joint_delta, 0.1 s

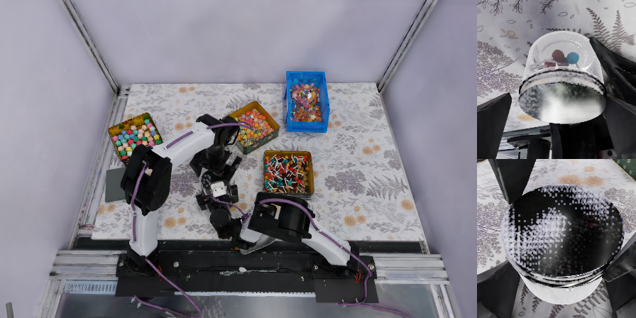R joints 74 134 55 71 57 5, 265 109 17, 95 29 -7, 29 -96 3, 83. L joints -35 115 91 -67 -1 -9, 280 114 66, -1 3 -100, -42 -91 -2, 98. Camera -157 3 960, 50 2 -87, 1 -100 -2

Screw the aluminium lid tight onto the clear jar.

R500500502492509511487 L529410489490513248501
